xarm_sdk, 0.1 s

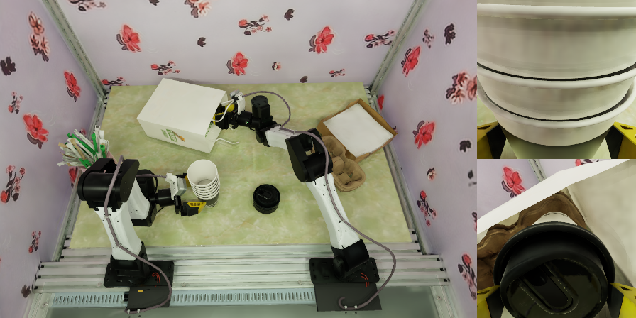R 563 76 75, 39 91 -14, 81 -41 -42, 74. L 239 126 68, 18 -98 -12, -98 -19 3, 73. Camera -168 8 965, 51 0 -86, -2 -100 0
right.set_servo_cartesian([563.4, 75.7, 75.2, -108.2, -63.5, -6.6])
right.set_gripper_position(673)
left.set_servo_cartesian([238.7, 126.4, 68.0, 167.0, -82.7, -66.3])
left.set_gripper_position(670)

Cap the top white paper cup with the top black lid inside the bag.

right.set_servo_cartesian([563.2, 75.5, 80.4, -104.3, -62.6, -11.5])
right.set_gripper_position(636)
left.set_servo_cartesian([238.7, 126.3, 68.0, 167.3, -82.8, -66.7])
left.set_gripper_position(643)
